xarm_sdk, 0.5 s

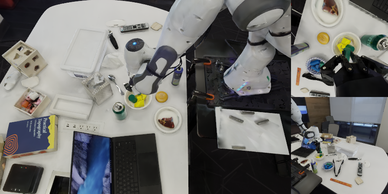R 496 65 122, 0 0 -100, 85 53 0, 29. Camera 416 544 994, 4 -45 -89, -100 -8 0
arm.set_servo_cartesian([496.4, 65.3, 122.1, -179.9, -0.1, 122.1])
arm.set_gripper_position(278)

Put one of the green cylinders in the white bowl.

arm.set_servo_cartesian([473.6, 88.5, 97.5, -179.9, -0.2, 122.1])
arm.set_gripper_position(3)
